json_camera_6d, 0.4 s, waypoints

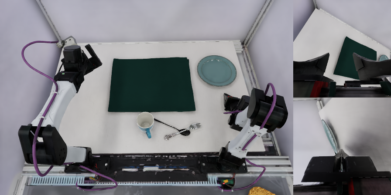R 427 -11 1060, 21 -50 84, -10 84 53, 0. L -264 -156 918, -9 -49 87, 88 -44 -16, 87. Camera 957, -3 -48 -87
{"right": {"position": [0.427, -0.011, 1.060], "rotation": [0.972, 0.196, -0.130, -0.099, 0.842, 0.530], "gripper": 0.000}, "left": {"position": [-0.264, -0.156, 0.918], "rotation": [-0.458, -0.752, -0.474, 0.884, -0.440, -0.156], "gripper": 0.087}}

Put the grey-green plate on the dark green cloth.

{"right": {"position": [0.414, -0.027, 1.066], "rotation": [0.989, 0.112, -0.093, -0.048, 0.851, 0.523], "gripper": 0.012}, "left": {"position": [-0.264, -0.156, 0.918], "rotation": [-0.458, -0.752, -0.474, 0.884, -0.440, -0.156], "gripper": 0.087}}
